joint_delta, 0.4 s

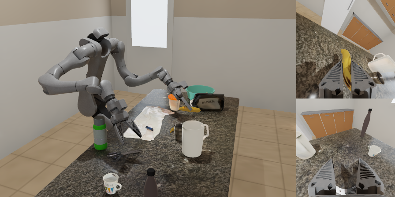R joints -116 -57 38 -131 100 -31 -59, 458 -523 147, 65 -37 -66, -49 -87 0, 102. L joints 60 6 1 -107 -73 60 42, 651 77 111, 72 -36 -60, 5 -83 55, 32. Camera 970 -1665 829, -32 88 -34, 94 34 0

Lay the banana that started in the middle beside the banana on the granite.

R505498527572525490507502 L429497635538571526579498
